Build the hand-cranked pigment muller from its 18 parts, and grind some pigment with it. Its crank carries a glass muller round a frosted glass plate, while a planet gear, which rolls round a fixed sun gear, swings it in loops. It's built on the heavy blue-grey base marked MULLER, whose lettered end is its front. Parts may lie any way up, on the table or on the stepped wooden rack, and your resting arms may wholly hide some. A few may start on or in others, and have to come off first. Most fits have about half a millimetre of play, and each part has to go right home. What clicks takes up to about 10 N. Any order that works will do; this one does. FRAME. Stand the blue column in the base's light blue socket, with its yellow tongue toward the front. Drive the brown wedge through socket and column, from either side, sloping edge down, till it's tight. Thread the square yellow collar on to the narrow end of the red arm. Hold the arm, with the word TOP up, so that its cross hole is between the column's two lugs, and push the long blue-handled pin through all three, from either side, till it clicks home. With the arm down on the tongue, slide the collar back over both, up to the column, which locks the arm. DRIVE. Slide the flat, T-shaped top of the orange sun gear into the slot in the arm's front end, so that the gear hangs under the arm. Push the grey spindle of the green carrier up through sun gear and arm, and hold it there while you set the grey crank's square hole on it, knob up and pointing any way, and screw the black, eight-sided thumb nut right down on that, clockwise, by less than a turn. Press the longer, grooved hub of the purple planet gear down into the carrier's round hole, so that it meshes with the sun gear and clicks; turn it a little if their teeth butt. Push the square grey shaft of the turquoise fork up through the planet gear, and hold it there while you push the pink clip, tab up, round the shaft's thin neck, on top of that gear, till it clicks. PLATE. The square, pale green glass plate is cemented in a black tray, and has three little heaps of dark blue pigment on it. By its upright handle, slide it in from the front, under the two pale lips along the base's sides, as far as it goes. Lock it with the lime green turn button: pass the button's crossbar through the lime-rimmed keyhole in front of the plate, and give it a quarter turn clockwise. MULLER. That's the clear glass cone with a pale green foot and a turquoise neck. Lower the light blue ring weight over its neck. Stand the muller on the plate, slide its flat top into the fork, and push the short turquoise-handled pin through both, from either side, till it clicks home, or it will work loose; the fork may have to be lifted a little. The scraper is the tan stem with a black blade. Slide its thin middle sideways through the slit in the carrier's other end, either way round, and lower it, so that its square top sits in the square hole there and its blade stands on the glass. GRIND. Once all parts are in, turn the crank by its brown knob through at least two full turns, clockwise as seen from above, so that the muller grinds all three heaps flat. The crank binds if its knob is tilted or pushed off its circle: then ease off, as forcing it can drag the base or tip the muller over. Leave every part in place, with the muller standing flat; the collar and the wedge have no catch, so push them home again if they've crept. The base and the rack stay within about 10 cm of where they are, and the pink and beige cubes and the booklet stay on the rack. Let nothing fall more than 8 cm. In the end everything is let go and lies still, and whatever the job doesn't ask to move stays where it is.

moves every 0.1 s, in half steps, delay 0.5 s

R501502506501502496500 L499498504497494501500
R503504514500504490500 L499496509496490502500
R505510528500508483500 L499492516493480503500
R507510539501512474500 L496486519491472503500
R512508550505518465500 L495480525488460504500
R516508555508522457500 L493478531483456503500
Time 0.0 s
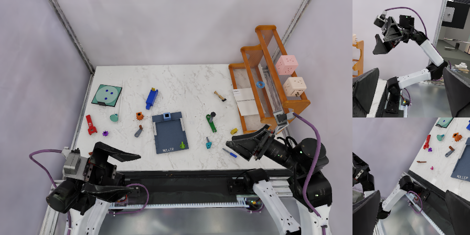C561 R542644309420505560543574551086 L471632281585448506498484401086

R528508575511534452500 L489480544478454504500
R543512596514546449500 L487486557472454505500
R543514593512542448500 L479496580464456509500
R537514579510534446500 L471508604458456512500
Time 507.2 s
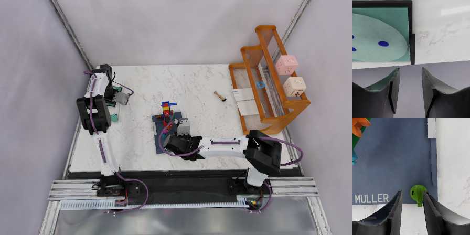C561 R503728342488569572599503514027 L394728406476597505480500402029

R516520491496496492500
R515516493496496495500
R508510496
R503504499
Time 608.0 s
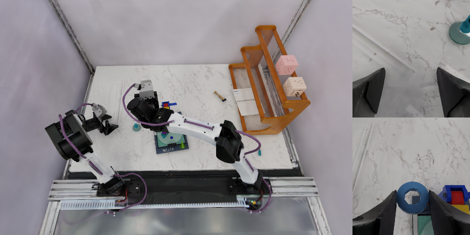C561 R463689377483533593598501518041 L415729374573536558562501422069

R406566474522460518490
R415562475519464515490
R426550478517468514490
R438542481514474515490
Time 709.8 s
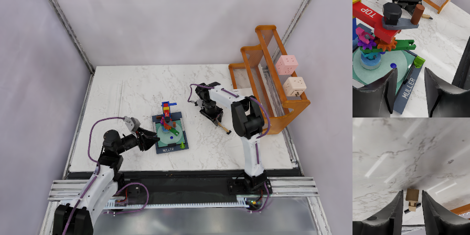C561 R555739373523597498572484568024 L477703340586509550550468420036

R501492503510506500500
R498492503507504500500
R498492503507504500500
R496492502506504502500
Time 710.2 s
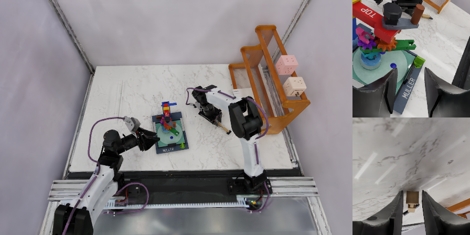C561 R555740373531595504568475569024 L477703340586509550550468420036

R497492501
R497492501
R497494501
hold
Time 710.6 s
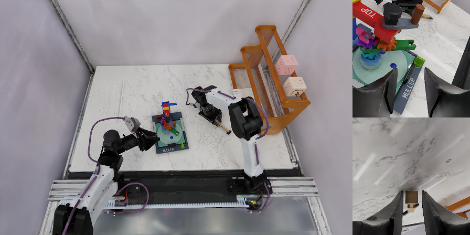C561 R555740373532595505569473567024 L477703340586509550550468420036

hold
hold
R499500497498498499476
R501500498498498499476
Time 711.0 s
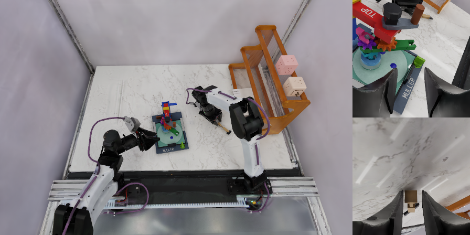C561 R555739373531595507570472566024 L477703340586509550550468420036

R501500498498498499486
R501500498498498499486
R501500498500500500486
R500500500
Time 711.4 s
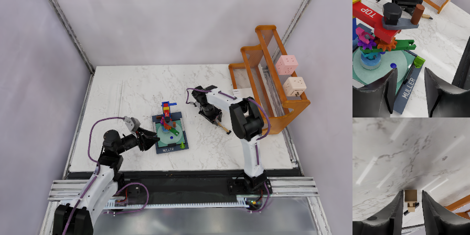C561 R555739373531595507570472566014 L477703340586509550550468420036

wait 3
R501484498
R501468498
R495448497504498505490
R488432496509496511490
R475428495518494523490
R465434488524492532490
R459448479524490539490
R452460479525488544490
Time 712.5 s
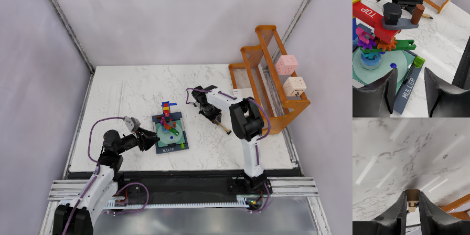C561 R555737372531595507570472566015 L477703340586509550550468420036

R441468486529486549490
R435470489531484551490
R427470493532484552490
R422470497534482553490
